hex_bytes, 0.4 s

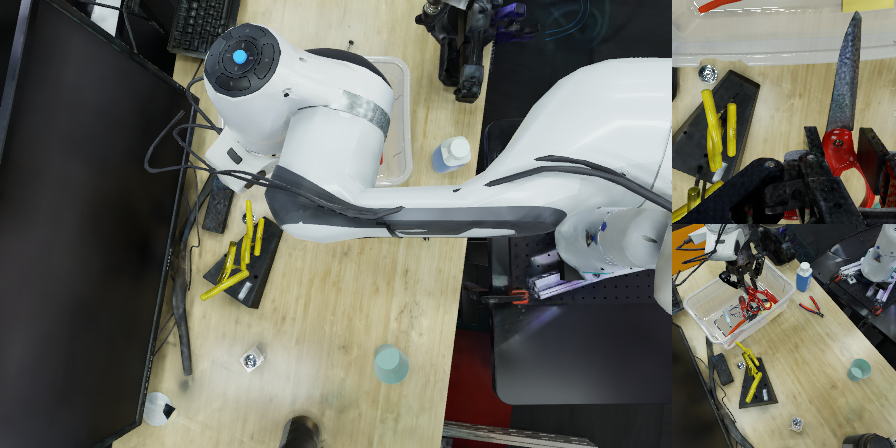R -70 705 120, 3 99 -12, 100 -4 -7, 27. Camera 1029, -1 100 5, 100 1 0

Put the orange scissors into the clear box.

B7B699BD184186991BFEF
